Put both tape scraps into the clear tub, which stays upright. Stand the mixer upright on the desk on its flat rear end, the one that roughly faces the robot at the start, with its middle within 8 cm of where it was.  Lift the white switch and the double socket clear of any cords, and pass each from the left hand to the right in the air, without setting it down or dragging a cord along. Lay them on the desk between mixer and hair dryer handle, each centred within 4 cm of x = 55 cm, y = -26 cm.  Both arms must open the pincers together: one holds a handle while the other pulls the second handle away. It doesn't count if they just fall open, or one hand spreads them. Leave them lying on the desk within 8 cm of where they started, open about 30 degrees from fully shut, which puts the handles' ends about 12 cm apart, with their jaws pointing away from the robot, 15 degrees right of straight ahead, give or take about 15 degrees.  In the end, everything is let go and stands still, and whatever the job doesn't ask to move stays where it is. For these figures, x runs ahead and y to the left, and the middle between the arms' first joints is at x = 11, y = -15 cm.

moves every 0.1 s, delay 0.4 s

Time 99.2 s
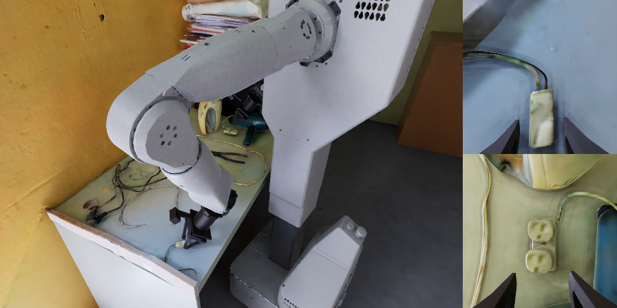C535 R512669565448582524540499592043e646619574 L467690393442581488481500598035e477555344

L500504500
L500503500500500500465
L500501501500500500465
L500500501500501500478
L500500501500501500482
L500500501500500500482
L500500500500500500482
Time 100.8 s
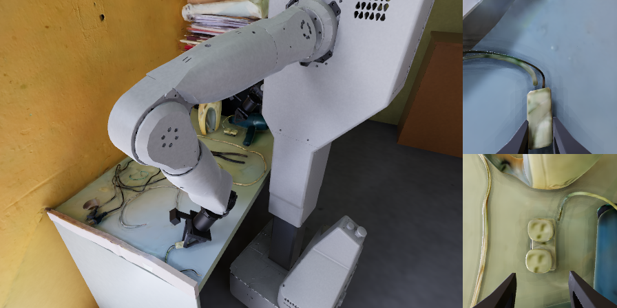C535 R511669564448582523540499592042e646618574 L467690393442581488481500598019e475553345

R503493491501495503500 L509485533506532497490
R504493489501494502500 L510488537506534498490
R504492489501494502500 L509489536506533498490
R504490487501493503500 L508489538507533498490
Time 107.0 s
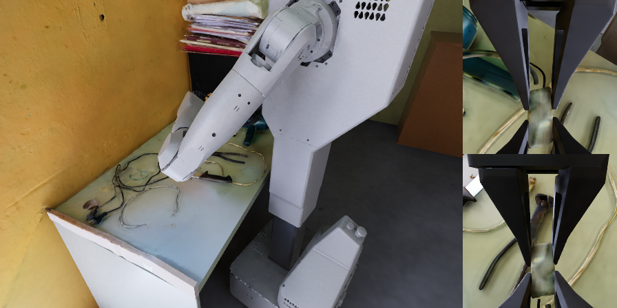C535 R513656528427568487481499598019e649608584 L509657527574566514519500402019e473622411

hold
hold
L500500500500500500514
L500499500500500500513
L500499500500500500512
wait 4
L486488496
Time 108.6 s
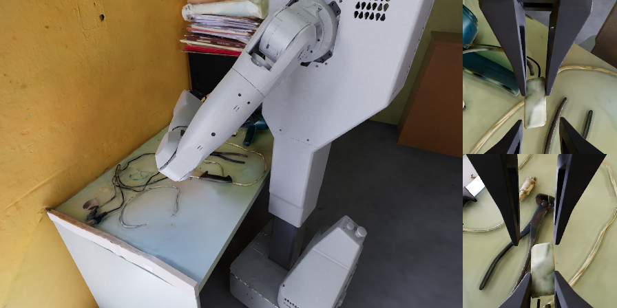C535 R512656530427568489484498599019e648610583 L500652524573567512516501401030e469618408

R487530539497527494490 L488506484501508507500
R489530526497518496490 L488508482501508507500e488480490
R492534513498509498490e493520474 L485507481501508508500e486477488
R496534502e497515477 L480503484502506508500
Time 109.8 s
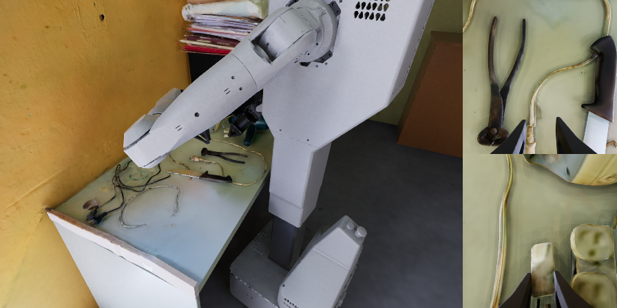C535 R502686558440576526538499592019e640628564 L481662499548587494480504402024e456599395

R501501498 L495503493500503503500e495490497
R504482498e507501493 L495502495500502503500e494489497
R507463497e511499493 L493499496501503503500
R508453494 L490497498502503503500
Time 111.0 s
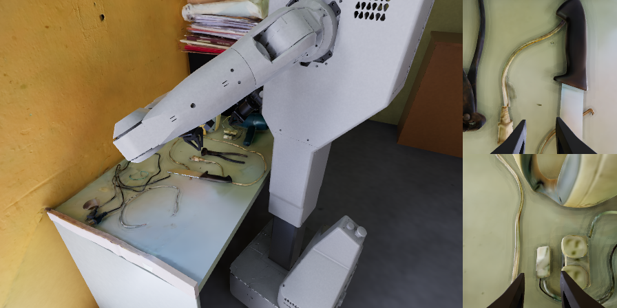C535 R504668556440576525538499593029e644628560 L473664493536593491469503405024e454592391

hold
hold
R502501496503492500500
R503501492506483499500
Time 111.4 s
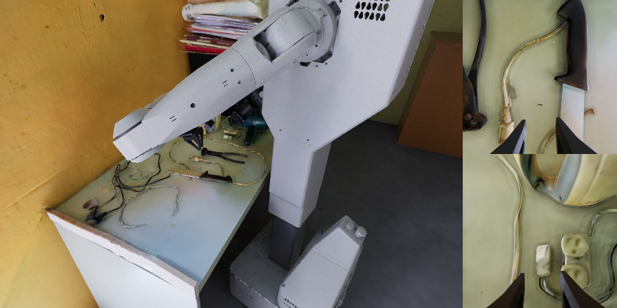C535 R505668556440576525538499593029e645628561 L473663493536593491468503405024e454592391

R506502492511473498500
R504497498515469499500
R502493501516467500500
R502494499516467499500e488460551
R502495495516465499500e484462547 Le496493500
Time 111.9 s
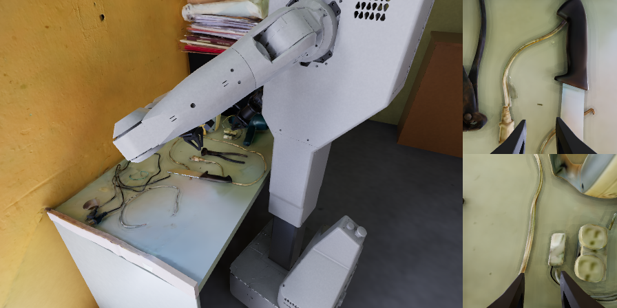C535 R508672549438577515516494599029e646623568 L473663493536593491468503405024e454592391

R503496491517461499500e481462544 Le496493500
R504497489518457499500e479462542 L497498500
R504497489519453498500e476463539 L497498501
R506498490521450498500e474464537 L501502498
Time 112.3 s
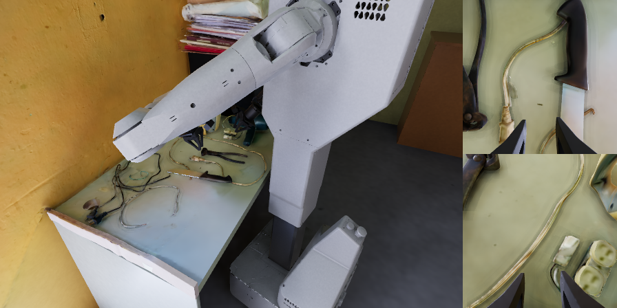C535 R510673546436577503477478595029e644611584 L473664493537593491468504405024e454592391

R507499488522447498500e471466535 L503503498
R508499487524445497500e468469532
R509501488525443497500e465473529
R509501489526442497500e464477524
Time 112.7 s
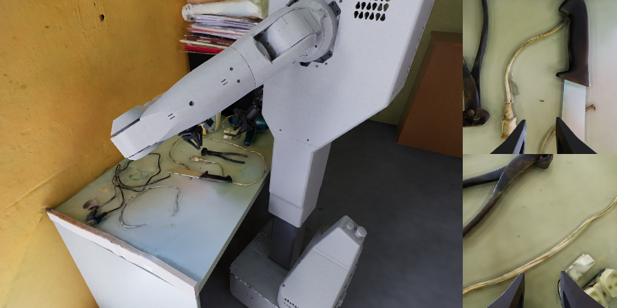C535 R511673540438578488444467576029e639603593 L472663493536593492468504405024e453591391

R509501489526442498500e464483520 Le496494500
R507500490527445500500e466489514 L509504507500502502500e497500508
R503497488524450502500e469496509 L516506514501504505500
R500495487520457504500 L526510522502506507500
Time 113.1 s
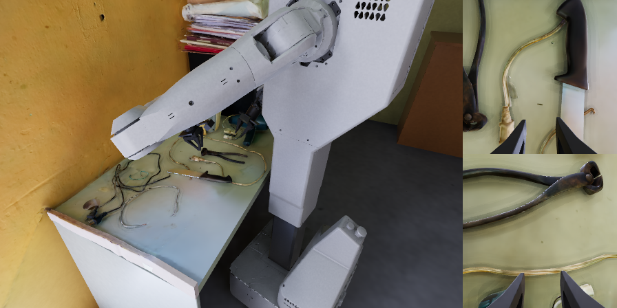C535 R515673534449582475416458535029e631597600 L473663493536593491468504405024e453591392

R498495485516464504500 L536512525502508506500
R500495484514466504500e484509497 L540514528502509507500
R498494485514466504500e487514493 L541515529502509508500
R501498482513467504500 L538516525502509507500
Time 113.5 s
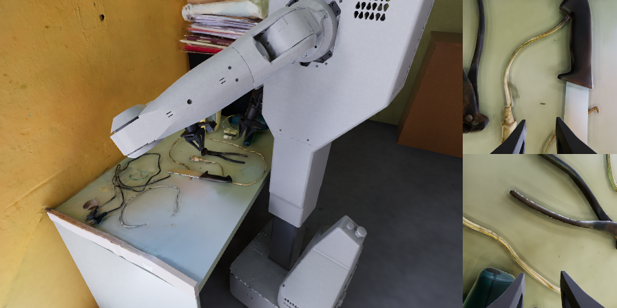C535 R519675531466591475416459464029e622594604 L476666497530595491465502407024e452593396

R511505478514466501500 L533515520502508505500
R501501483512471502500e488516490 L524515513501505504500
R492498490510477504500e493520487 L517516509501503504500
R493508491505487503500 L512516504e501504511
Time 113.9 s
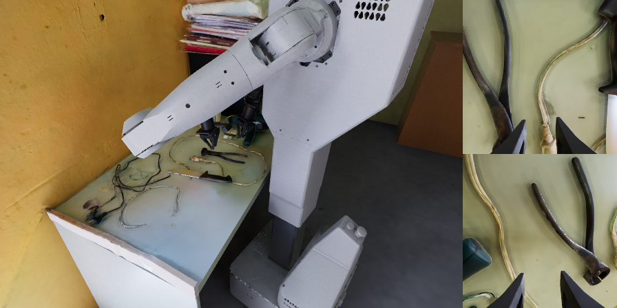C535 R520674527474594480445468423029e615597603 L490672507518598491454500411024e454600407

R506522486500495498500 L508518500e500501507
R502516493e503514489 L503510500
R495503500e503509493 L498502503
R497498499 L499499502
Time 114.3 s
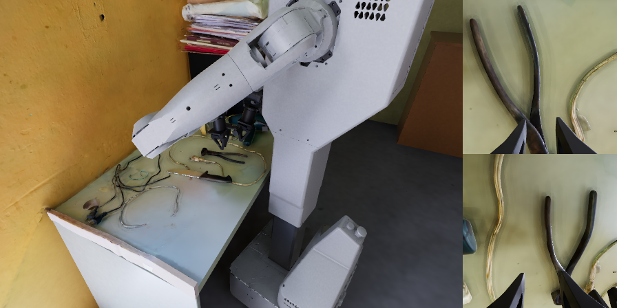C535 R519675523476596486474480406029e612601601 L497677511512599492449499414024e456605413

hold
hold
R499499499
R499499499
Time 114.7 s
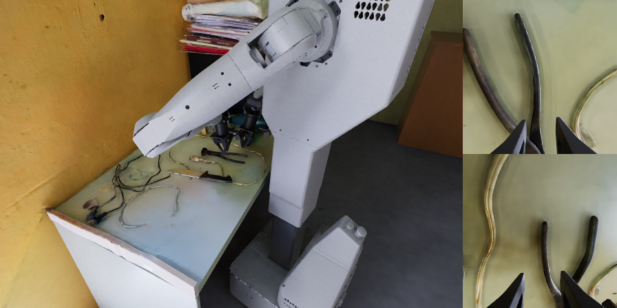C535 R519680521477596485472479406029e613605598 L498680510512599491449499414024e456606414

hold
hold
hold
hold
hold
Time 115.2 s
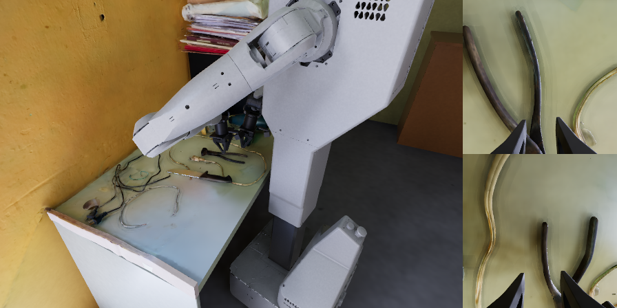C535 R519679521477596485473479406029e612606597 L498680510512599491449499414024e456606415

R497513497 L503514500
R494525494 L505527501
R493528494 L506529499
R496524494e503519484 L508524496
R497516497e507517485 L505517497
R501515496 L503513498
R505512496 L502508499
R500504500 L502504498
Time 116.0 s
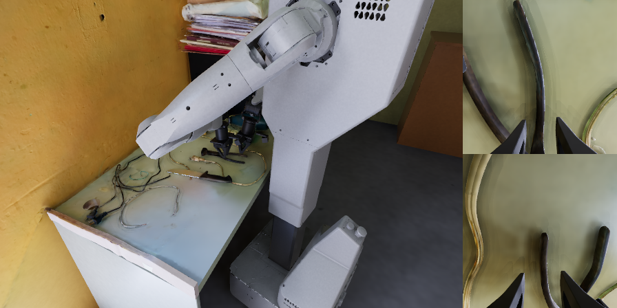C535 R516687520477596486474480406029e610609595 L499689511511599491450498414024e458608416

R500503501 L502503498
R500503501 L502503498
R499502501 L502503498
R500503501 L502503498
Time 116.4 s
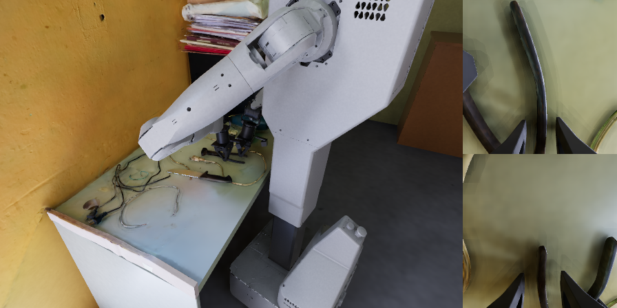C535 R517690519477596485474479406029e612612592 L499691511511599492450499414024e459609416

R500502501 L502503498
R500502501 L502502499
R500502500 L502502499
R500502501 L502502499
R500502501 L502502499
R500502500 L502503498
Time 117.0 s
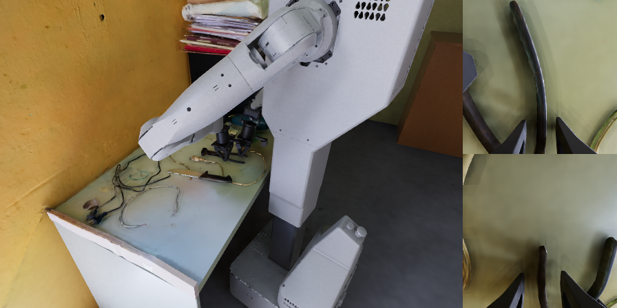C535 R517690519477596485474479406029e612612592 L499691511511599492449499414024e459609416

R500502500 L502503498
R500502501 L502502499
R500502501 L502502499
R500502501500500500470 L502503499499501499476
R500502500500500500470 L502503498499501499476
R501500500500500500484 L500503496499500500488
R502499497500500500493e503503497 L500503496499500500493
R501499498500500500493 L500503495499500500493
R502499499500500500493 L500503495499500500493
L500502496
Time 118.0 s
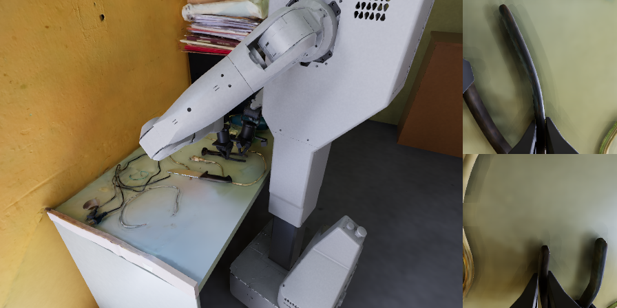C535 R517691519477596486474480406008e612612592 L500691513512599493449500414008e459610417

L500502496
L500502496
L500502496
L500502496
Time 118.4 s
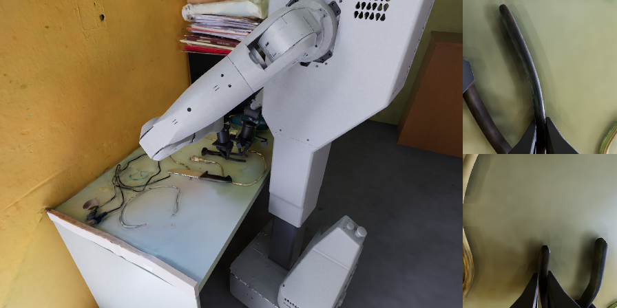C535 R517691519477596486474480406007e613613591 L500691512512599493448500414008e459610417

L500502496
L500502496
L500502497
L500502497
L499502497
L500502497
R501496500 L500499498499501500493
R502493501 L500497499499503500493
R503494501 L499498497499506500493
R504496502499502500493 L497498496500509501493
R504497502 L495499496500513501493
R505497502500504500493 L495499495500515501493
R505497501500505501493e511502497 L493498495501517501493
R505497500499506501493 L492498495501518502493e499498497
R505497499499507501493 L490498495500520502493e500499497
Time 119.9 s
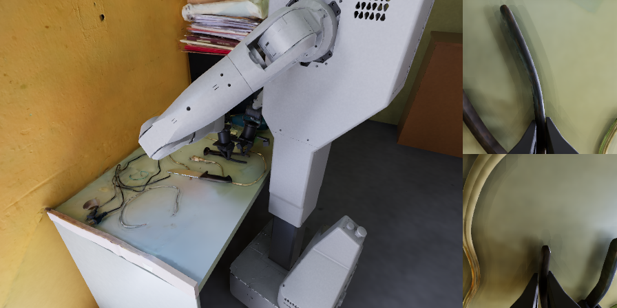C535 R520691519478596486472480406007e615613591 L501691510513599490438500422008e458609417

R506497498500507501493 L491499496500520501493
R504497496500508501493 L490498498501520501493
R503496494500510500493 L488498499501519501493
R501496492499511501493 L487498501501517502493
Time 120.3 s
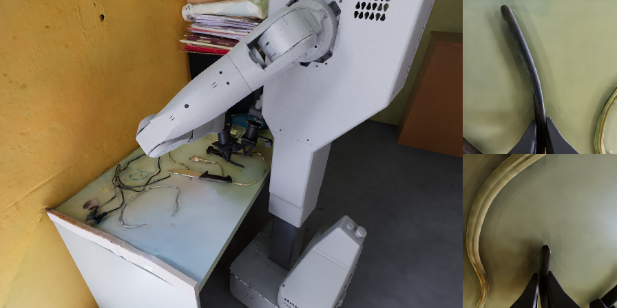C535 R523691519477596487465480408007e618614590 L500691507510599488419501441008e457607417

R499497490499512501493 L487498502501516502493
R497498490500512501493 L488498502500513502493
R496498490500511501493 L489498503500511502493
R496498493500508500493 L490498504501507502493
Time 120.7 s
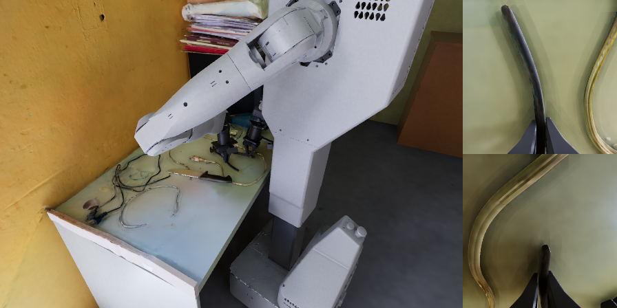C535 R525690517476597490454480414008e621615588 L498691506506599486406501466008e456606417

R496497496500505500493 L492498504501505501493e492490507
R496497499 L494498504e492491507
R496498500 L493498504
R496498501 L495498504
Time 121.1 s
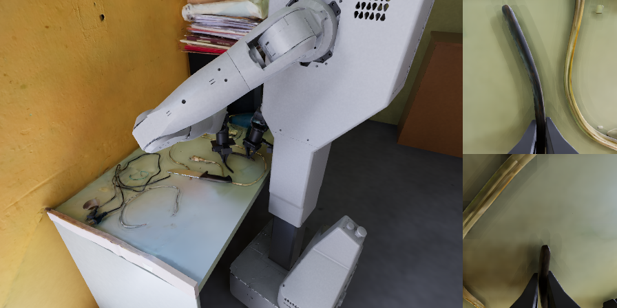C535 R525690513474596494442480421008e621619584 L497691506504599485402501481008e454604418

R497498502 L495498504
R497498502 L495498504
R496498501 L495498503
R497498501 L496499503
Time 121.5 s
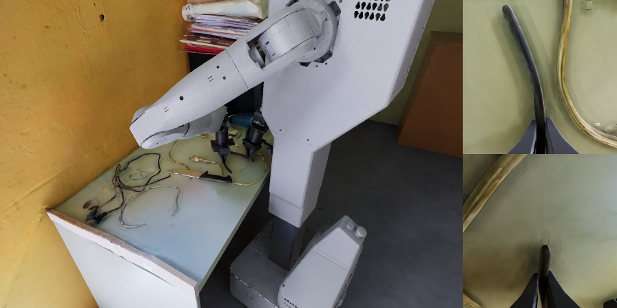C535 R525690512475597494441480422008e621620583 L496691506504599485401501483008e453602419

R498498501 L497499502
R498499501 L497499502
L498499501
L498499501
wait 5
R500500500500500500516 L500500500500500501516
R500500500500500501516 L500500499500500501516
R501500499500500500514 L502500500500500499514
R504503499 L507499500500500497500
R503503499 L507499500
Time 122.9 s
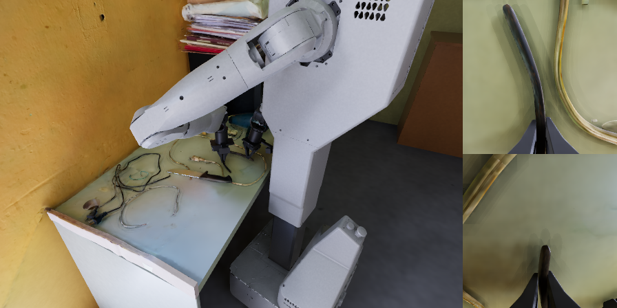C535 R524690513474596495440480422008e621620583 L495691506502599485401499483009e453602420

R503503500 L505500500
R502502499 L504500500
R504494500 L502493501
R505486501 L501485502
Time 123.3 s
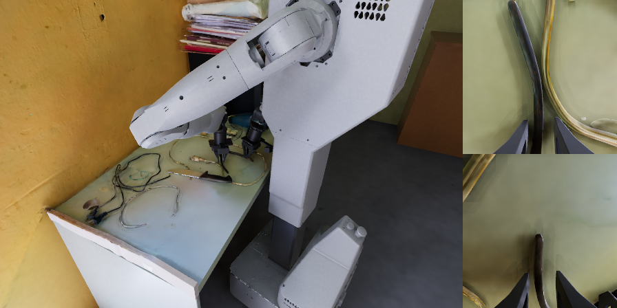C535 R523689513473596495440479423022e621619583 L493691506500599485402498483022e452602420

R506477501 L499477504
R508472502 L497472506
R501466512 L490466503
R496462520 L485461501
R490467525 L482464498
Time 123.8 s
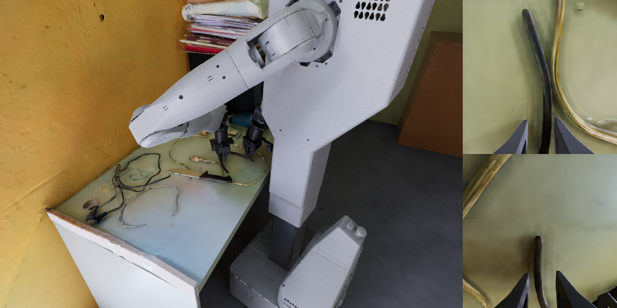C535 R525685511474596494440479422022e621618584 L495687506503599484401500483022e451600420

R490474524 L480471497
R495487513 L488485497
R499496505 L494495498
hold
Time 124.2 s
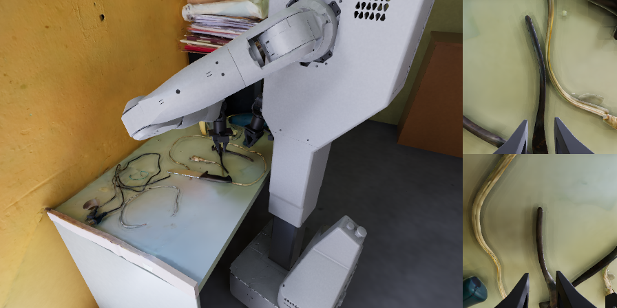C535 R525671517473596494440478423022e622614588 L492674507503599485402500482022e448594419

R502500498
hold
hold
hold
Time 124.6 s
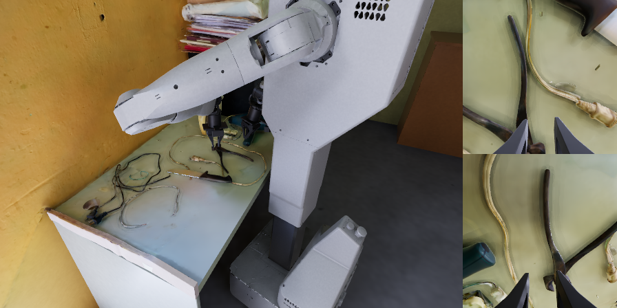C535 R523668521473596495440479423022e622611591 L488670506502599485402499482022e445590417

hold
R503512493 L506511505
R505524486 L512523510
R507532481 L515531510
R504533480 L515533507
R498529488 L510529503
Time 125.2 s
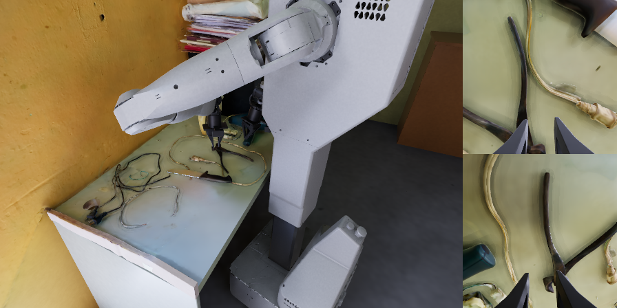C535 R523669521473596495441479422022e622613590 L488670506501599486402498482022e446592418

R494526495 L506525501
R493519500 L503520498
R494514501 L502517497
R494511500 L501514497
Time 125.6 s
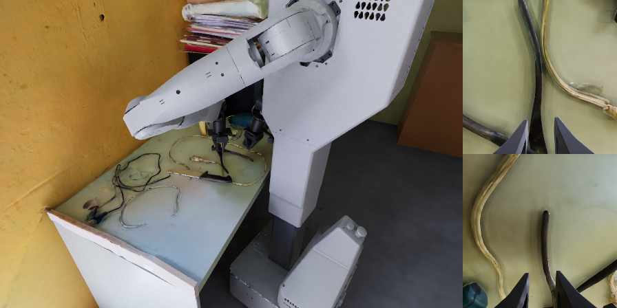C535 R526681514474596494441480422022e622616586 L493682510501599486401499484022e449598422

R494510500 L502512498
R497507500 L501507499
R498503500 L501503499e498498503
Le498497502
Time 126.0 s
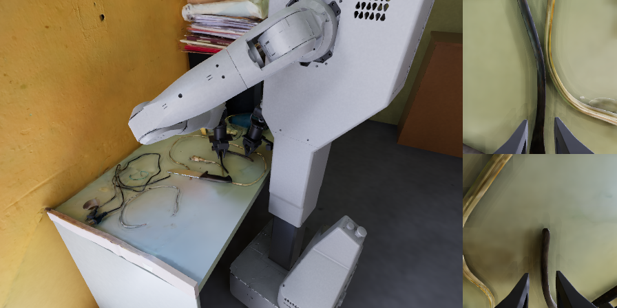C535 R524687514474596495440480422022e621619584 L493688509501599485401498483022e451601422

hold
L498498504
L498499503
hold
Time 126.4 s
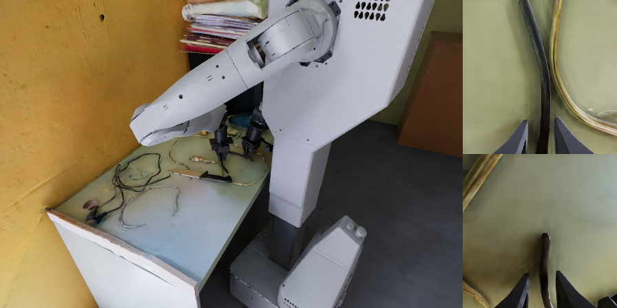C535 R524689514474596495440480422022e621619584 L495691507502599484401499483022e452602422

hold
hold
hold
hold
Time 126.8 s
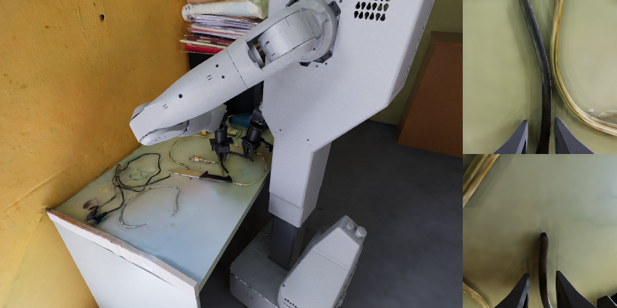C535 R523689514474596495440480422022e620619583 L494690508502599485401499483022e452601422

R498500498 L502500500
R497500496 L504500501
R496499494 L506500501
R496499494 L507500501
R496499495 L507500500
R496500495 L507500499
R497500496 L506501499
